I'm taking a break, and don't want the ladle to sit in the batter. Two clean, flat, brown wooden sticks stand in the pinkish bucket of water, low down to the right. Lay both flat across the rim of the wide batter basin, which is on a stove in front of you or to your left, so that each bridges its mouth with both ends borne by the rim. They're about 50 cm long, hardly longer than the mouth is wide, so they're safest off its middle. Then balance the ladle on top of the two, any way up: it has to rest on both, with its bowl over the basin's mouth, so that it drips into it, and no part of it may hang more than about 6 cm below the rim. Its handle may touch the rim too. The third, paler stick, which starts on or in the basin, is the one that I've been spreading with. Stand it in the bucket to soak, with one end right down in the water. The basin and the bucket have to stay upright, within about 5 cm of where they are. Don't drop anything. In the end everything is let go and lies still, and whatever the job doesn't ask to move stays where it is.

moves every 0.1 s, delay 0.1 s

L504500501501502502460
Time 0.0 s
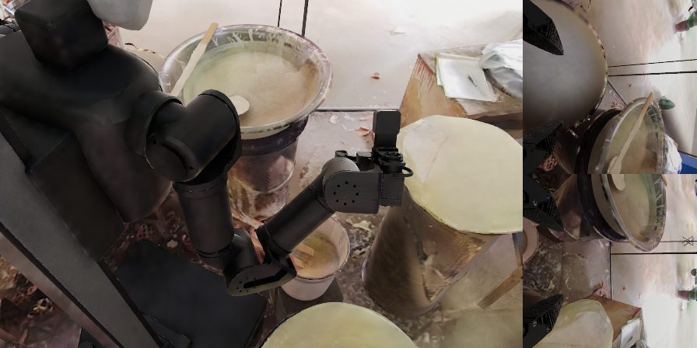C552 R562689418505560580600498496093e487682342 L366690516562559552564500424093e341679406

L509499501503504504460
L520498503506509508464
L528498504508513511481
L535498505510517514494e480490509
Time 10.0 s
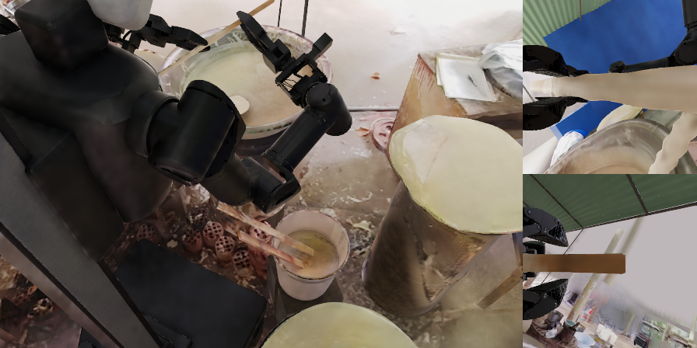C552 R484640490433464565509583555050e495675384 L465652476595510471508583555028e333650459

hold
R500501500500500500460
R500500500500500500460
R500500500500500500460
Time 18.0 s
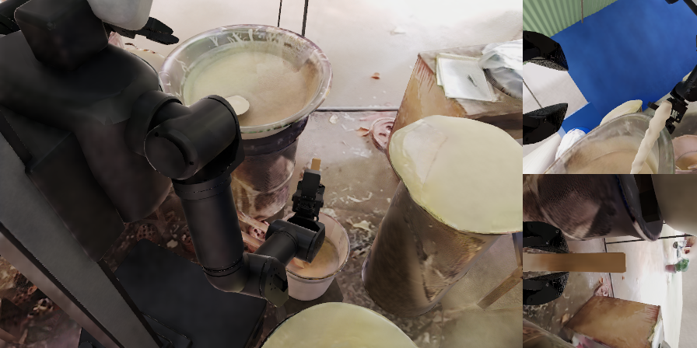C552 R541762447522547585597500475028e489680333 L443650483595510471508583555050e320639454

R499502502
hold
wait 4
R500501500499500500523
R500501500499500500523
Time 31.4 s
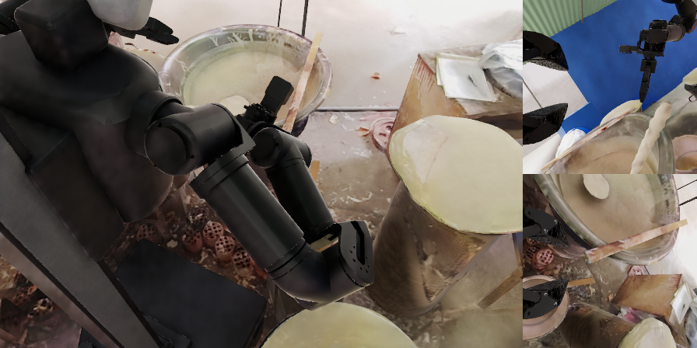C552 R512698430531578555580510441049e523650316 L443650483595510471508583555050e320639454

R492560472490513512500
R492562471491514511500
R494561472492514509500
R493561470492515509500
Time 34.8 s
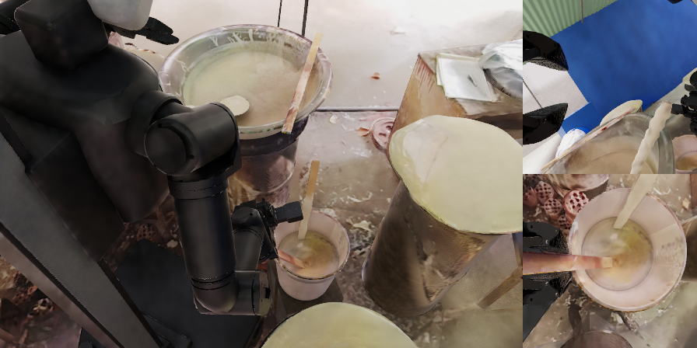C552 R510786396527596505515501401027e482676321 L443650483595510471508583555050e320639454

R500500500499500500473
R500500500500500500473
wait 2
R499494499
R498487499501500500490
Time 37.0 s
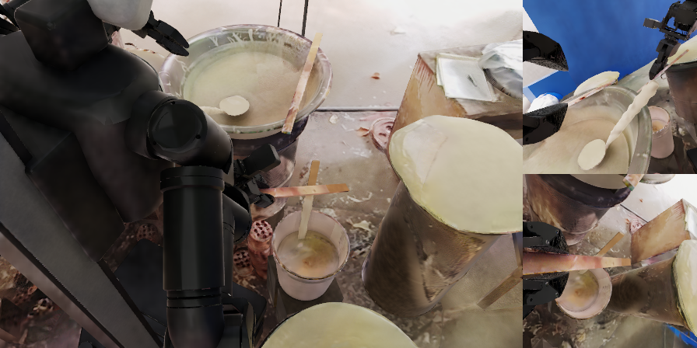C552 R507713405549576542538524411028e478651292 L450664486583544466478582552050e336638467

R532461533510491484490 L508529504499500525500
R529459535510490484490 L509534501499497526500e527477517
R522457539509487484490 L510539493501495525500e518484511
R517458540507486483490 L511541488503493525500
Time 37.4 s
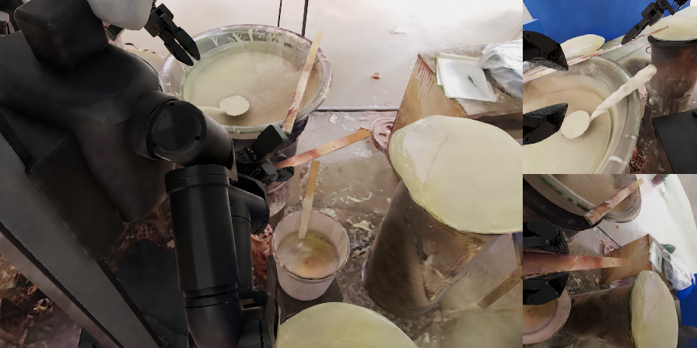C552 R518698418556558559557525422028e488651294 L453676487563570467448570549050e349630476

R508460546506485483490 L510531479503492525500
R501464550505484484490 L510520477504492524500
R493473556504483486490 L509510479504494521500
R489481560502482487490 L508504481503496519500
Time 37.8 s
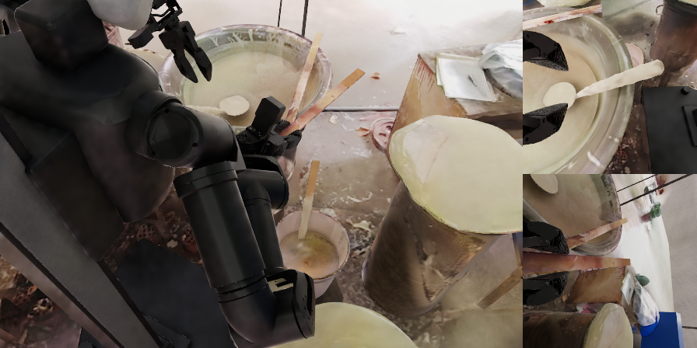C552 R520684437551541575578515439028e502656304 L457688481537590479420543543050e355628478

R485491564500483490490 L506500487503497516500
R484498565499484492490 L506498491503497513500
R485505562499485494490 L504498495502498508500
R488509557499488496490e503521551 L503499496501499504500e510501501
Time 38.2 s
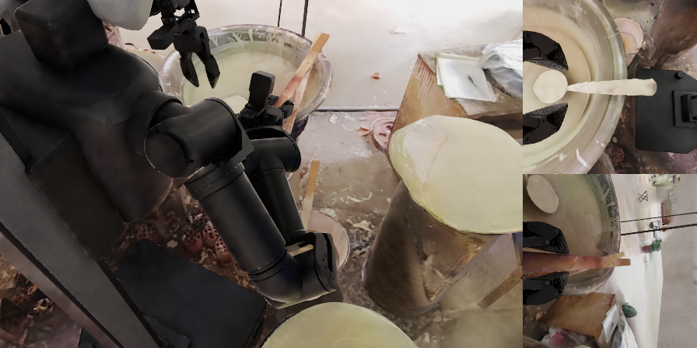C552 R513684462536537586592503460028e512665324 L459688477518597484411523539050e364626480

R492510545499491497490e497517541
R494508536499493499490 L502499498
R497506524499496499490
R498503516500498499490
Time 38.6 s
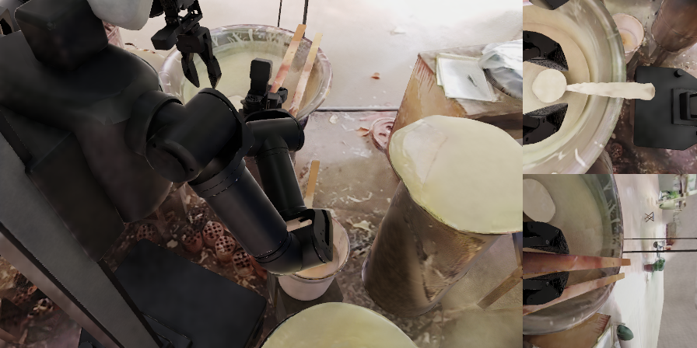C552 R509689479526538589596499472028e513671339 L459688477515598485410520538050e366626480

R499501507
R500499502
hold
hold
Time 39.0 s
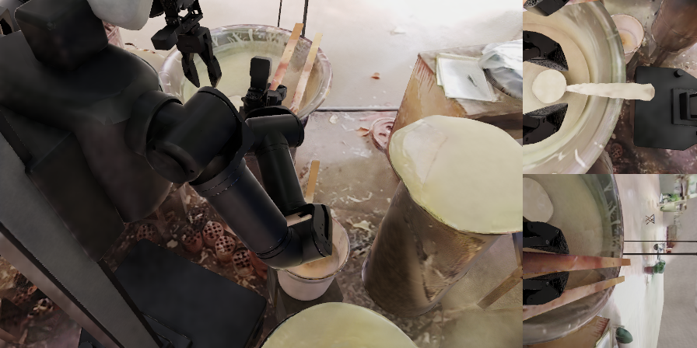C552 R509690482525538589596498474028e513671342 L460688476515598485410520538050e366626480

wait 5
R500505500
R500511501
R499520500
R499523499500500501490
R499521499
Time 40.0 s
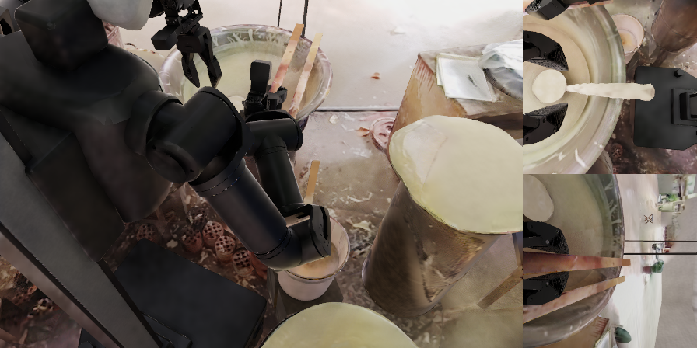C552 R509693483525537590596498474028e513672342 L460688476515598485410520538050e367626480

R499518498
R499509499
R499505499
R499504499
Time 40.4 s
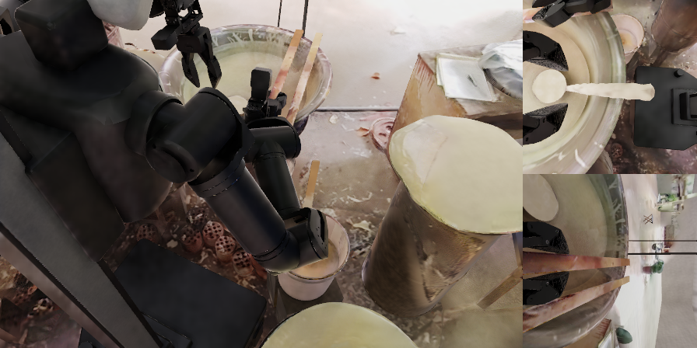C552 R509697483525537590596499474028e511672340 L460688476515598485410520538050e367626480

R499504499
R499504499
R499504499
R499504499
R499504499
R499504499500500500515 L501508499
R499503499500500500515 L502515498
R498498494499499500513 L502530494499501501500
R498486492501500500506 L503541492
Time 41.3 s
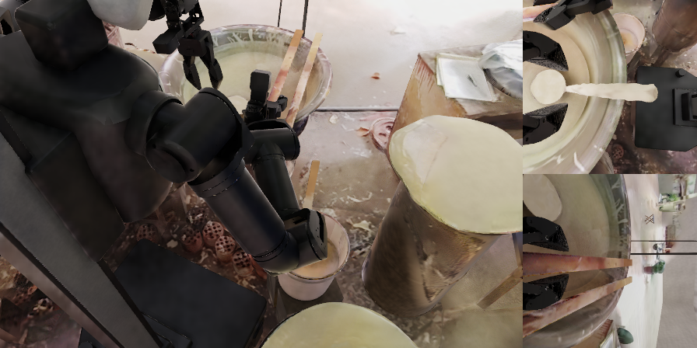C552 R509699482525538589597499474038e512672340 L461692476516598485410520539050e367628480

R501474488501499500500 L503544491498502502500
R500467485501497500500 L502540491498502502500
R514466484502497500500 L502528495
R523473482500496501500 L500519496e503513495
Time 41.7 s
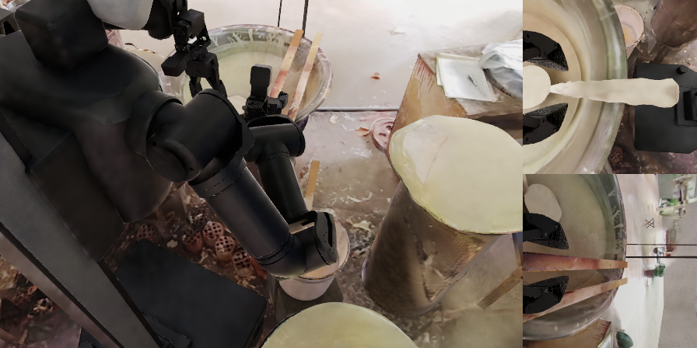C552 R508690476521538590597500477042e515668335 L462707473514598484411519540050e371633478

R539482474499497501500 L500509498e501509497
R548488468500497500500e511466458 L500503498
R553498460499498500500e501467453
R554502456498500500500
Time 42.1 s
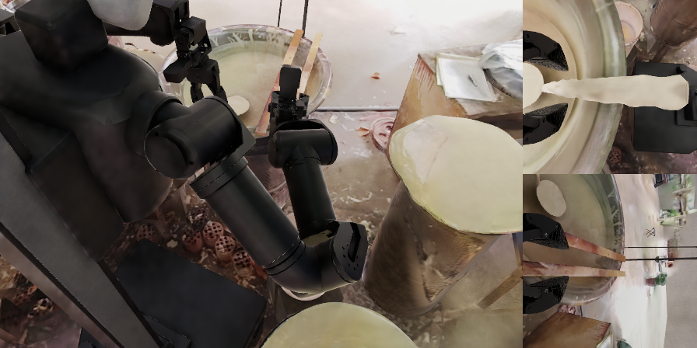C552 R522684465514539591599503484042e522655321 L462711473513598483411519540050e372636477

R553506452497500499500
R550507451497500499500
R548508448495499498500e479483468
R545506446493497497500e480485473
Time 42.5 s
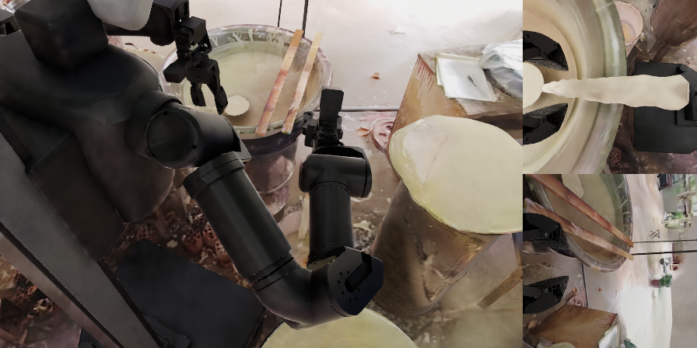C552 R541687446510543589599503487042e518644305 L462711473513598483410519540050e372636477

R542501448491496497500
R539499450490496497500
R533498460492497497500
R526499469493498498500
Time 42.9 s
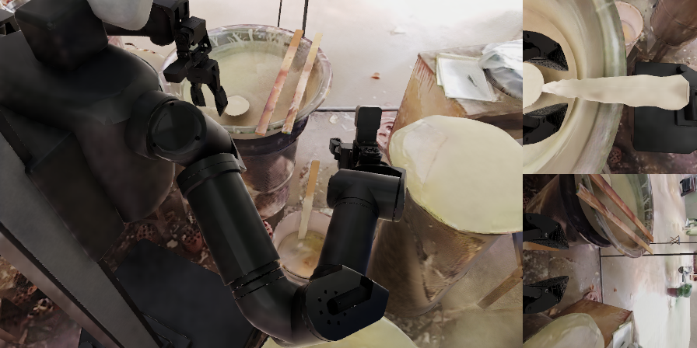C552 R556689425505554584600500494042e513637297 L462711473513598483410519540050e372636477

R517499480495499499500
R512497488497500498500e498500499
R506497495e498503500
R503495501
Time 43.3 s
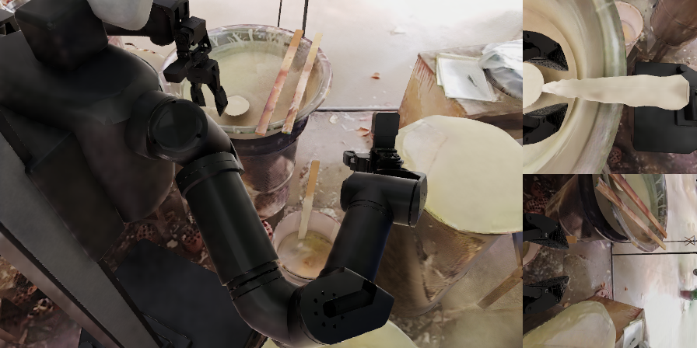C552 R562690417505561579600499495042e513634296 L462711473513598483410519540050e372636477

R501496503
R501496503
R501497502
R500498502
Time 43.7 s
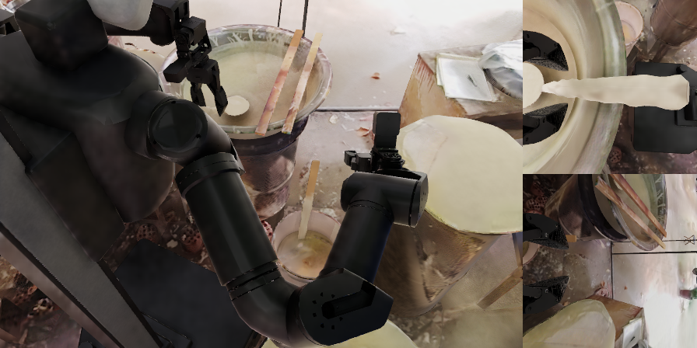C552 R562689417505560580600498495042e512634296 L462711473513598483410519540050e372636477

hold
hold
hold
hold
L500500500500500500460
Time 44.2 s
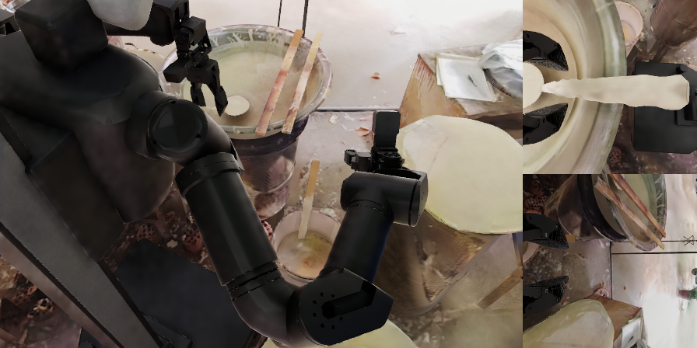C552 R562689417505560580600498495042e513634296 L462711473513598483410519540050e372636477

L500500500500500500460
L500500500500500500461
L500500500500500500478
L500500500500500500478
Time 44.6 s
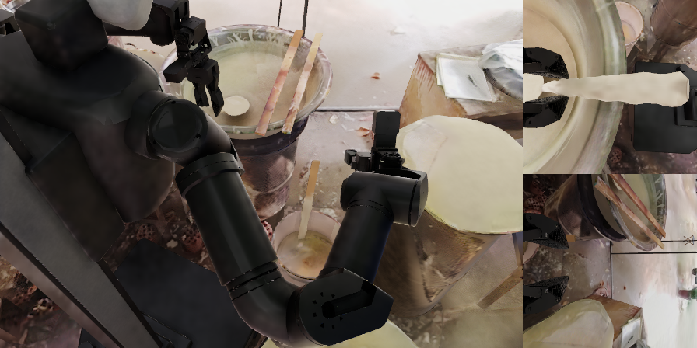C552 R562689417505560580600498495042e513634296 L462711473513598483410519540024e372636477

L500500500500500500478
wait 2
L502493500
L504487501501500499490
L514476504506498497490
L522468507510496495490
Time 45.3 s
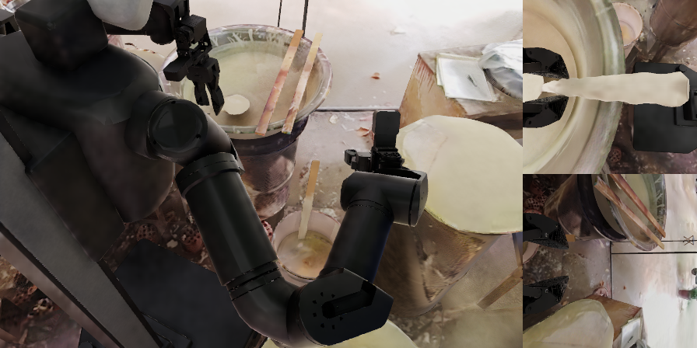C552 R562689417505560580600497495042e513634296 L463708473513598485410519540024e372635477

L533461508515495493490
L540458510518493492490
L545455505519494492490
L545455504520495492490
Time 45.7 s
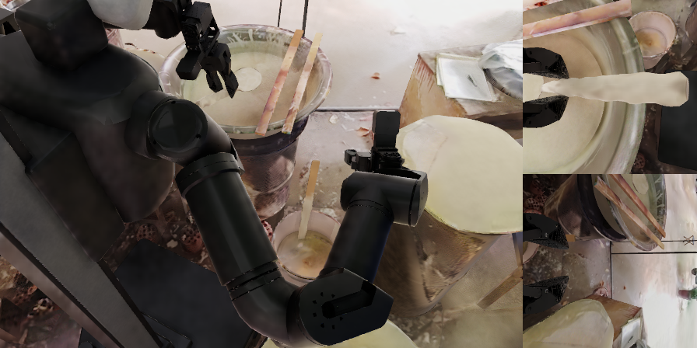C552 R562689417505560580600497495042e513634296 L476694477522597509408518535024e377632478

L550466498516496492490e540496494
L553480495513496493490
L556495493510494494490
L557504491509493494490
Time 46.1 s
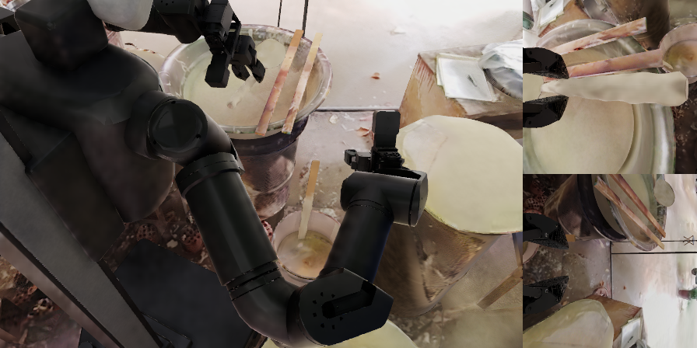C552 R562689417505560580600498495042e513634296 L497682478530590532407520531024e392631475

L547511491506494495490
L536515490503494496490
L522512495502495497490
L513509495501497498490
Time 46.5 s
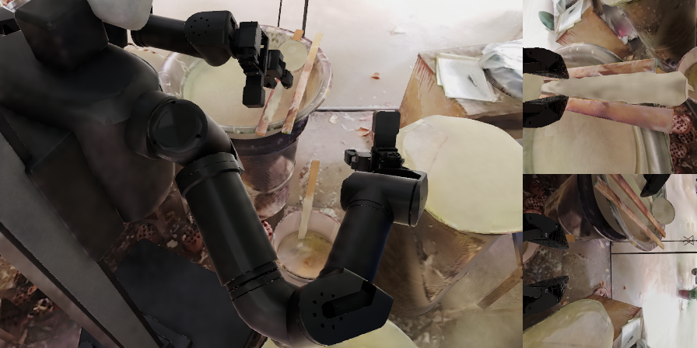C552 R562689417505560580600498495042e513634296 L515686475533584542406525524024e408634467

L505504499
L502501500e502496500
L501498501e501494502
L501496502
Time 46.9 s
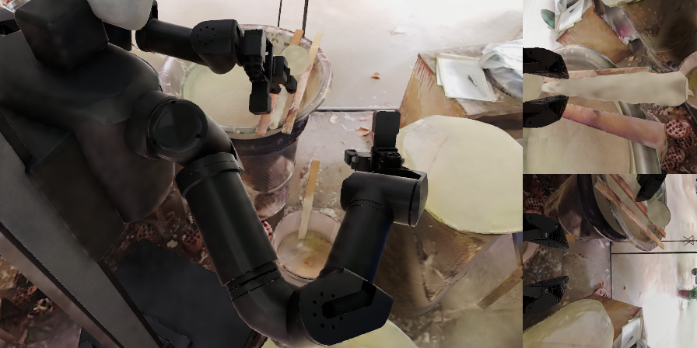C552 R562689417505560580600498495042e513634296 L517689474533584543406525522024e411635465

L501497502
L501498501
L501498501
L501498501
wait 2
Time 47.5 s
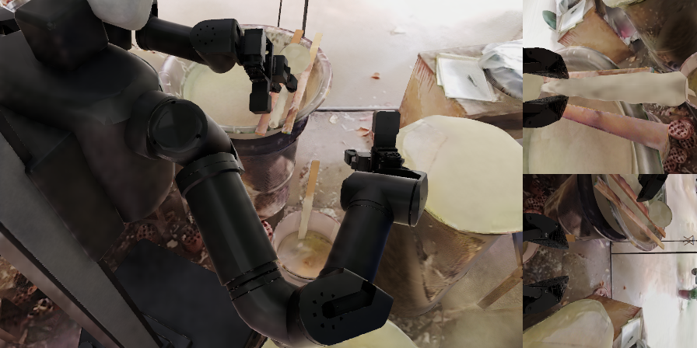C552 R562689417505560580600498495042e513634296 L517688474533584543406526522024e411634465

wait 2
L500506500
L500511500
L499517500
L499520499
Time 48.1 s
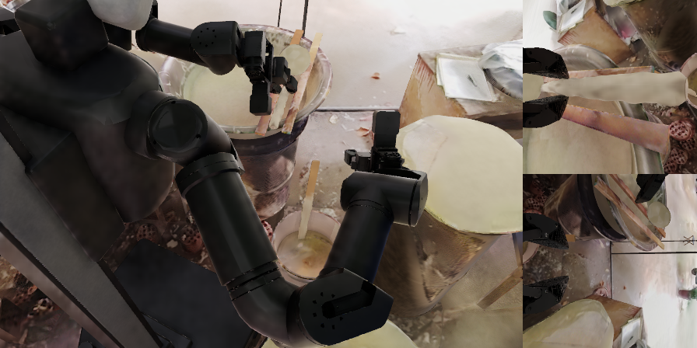C552 R562689417505560580600498495042e513634296 L517690475534583544406526522024e411635465

L499517499
L500514499
L500507499
L499503499
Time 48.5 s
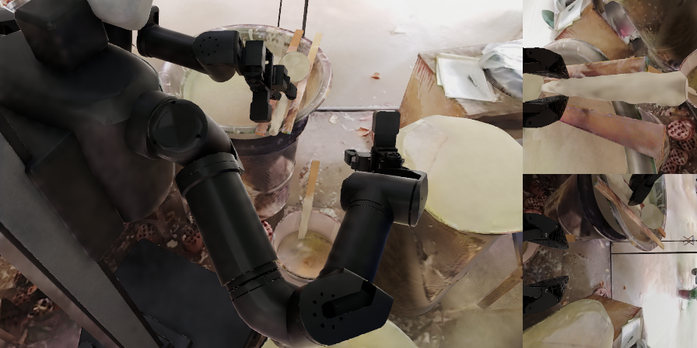C552 R562689417505560580600498495042e513634296 L517696475533584544406526522024e411637464

hold
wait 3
L500503499
L500504499
L500505499
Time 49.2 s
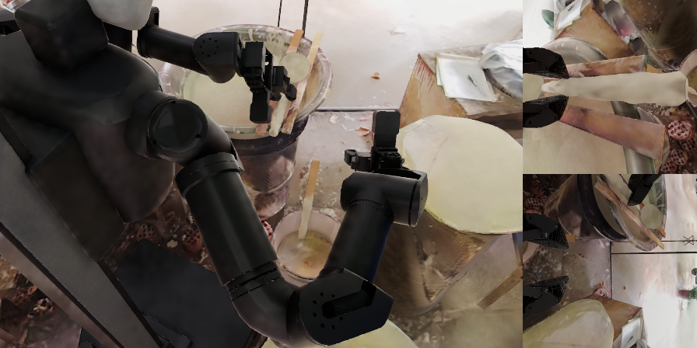C552 R562689417505560580600498495042e513634296 L517697475533583544406526522024e411637464

L500505499
L499504499
L500500500
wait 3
L500501500500500500514
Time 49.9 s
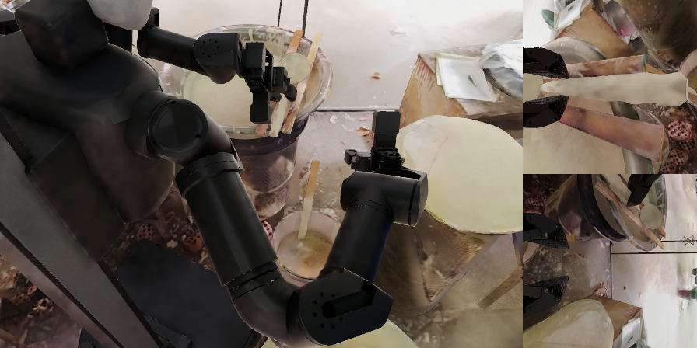C552 R562689417505560580600498495042e513634296 L517697475533584544406526522024e411637464

L500501500500500500512
L500501500500500500510
hold
L498501500
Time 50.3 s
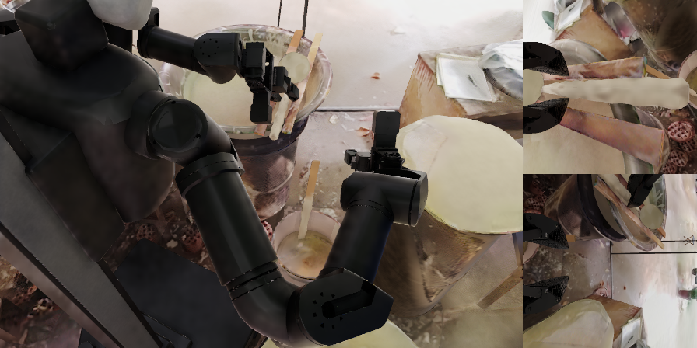C552 R562689417505560580600498495042e513634296 L518697474534583544406527523033e411637464

L498501500
L498501501
L497497499
L496492497
L495480493
L495469490
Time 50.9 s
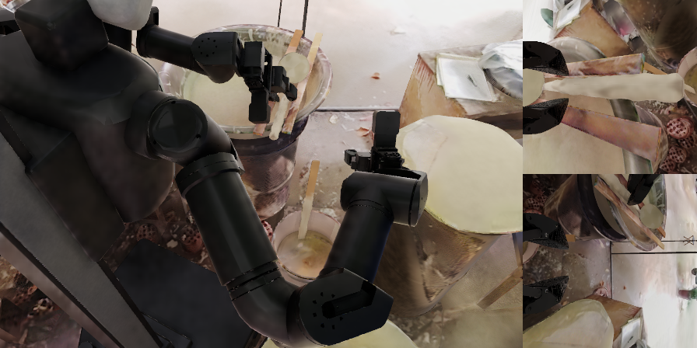C552 R562689417505560580600498495042e513634296 L516695473532584544406525522034e410637465

L495461488
L493458487
L495463489
L497470492
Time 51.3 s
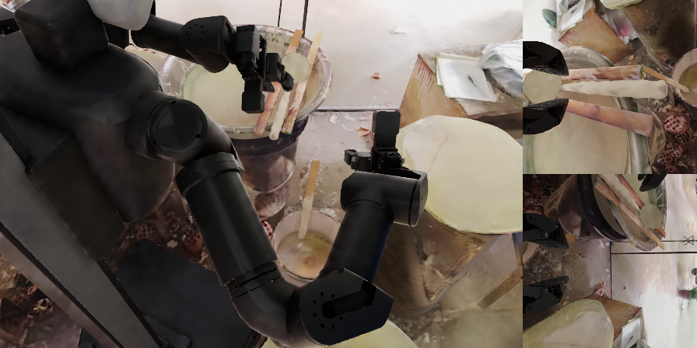C552 R562689417505560580600498495042e513634296 L512681469532584544406525522034e409632467

L498480495
L499485497e500482505
L500492498e500484504
L501495501
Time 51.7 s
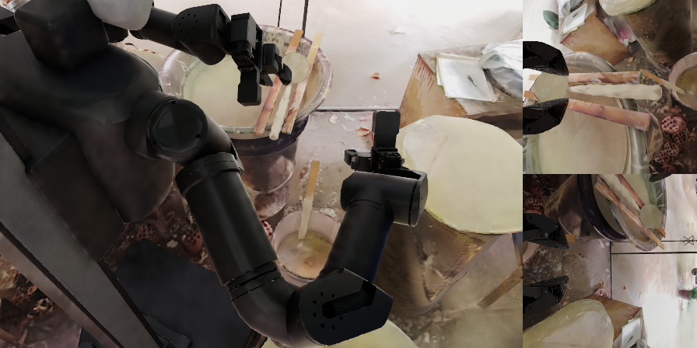C552 R562689417505560580600498495042e513634296 L511675466533584543406526522034e409628469

hold
L502498500
L502498500
L502498500
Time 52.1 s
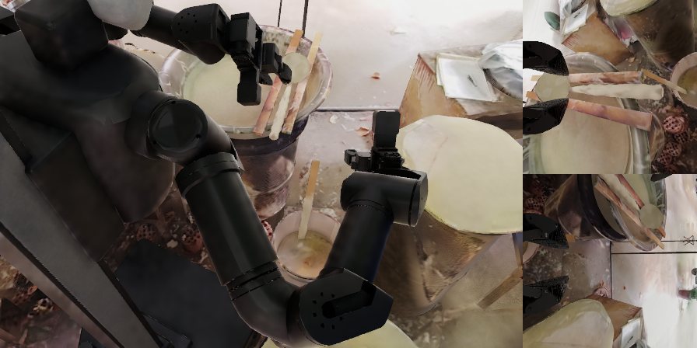C552 R562689417505560580600498495042e513634296 L511674466533584544406525522034e409626469

L501498500
hold
hold
hold
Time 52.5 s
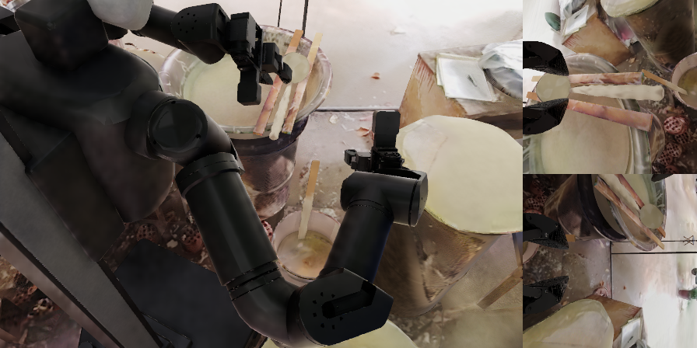C552 R562689417505560580600498495042e513634296 L511674466533584544406526522034e409626469

hold
hold
hold
hold
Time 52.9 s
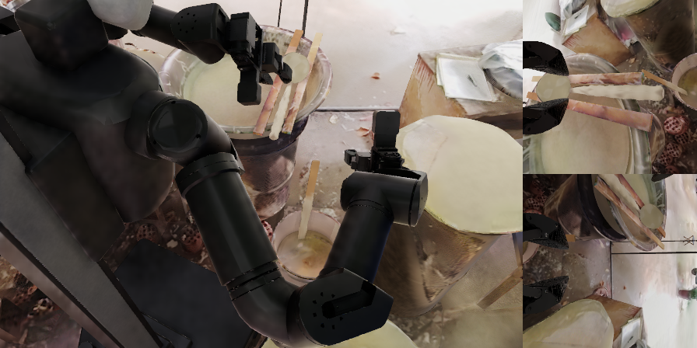C552 R562689417505560580600498495042e513634296 L511674466533584544406526522034e409626469

hold
hold
hold
hold
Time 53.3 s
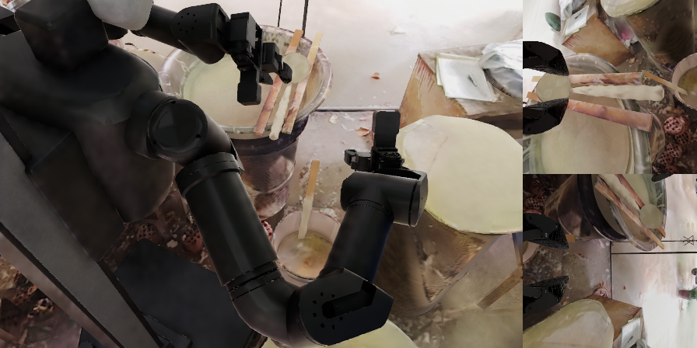C552 R562689417505560580600498495042e513634296 L511674466533584544406526522034e409626469

done
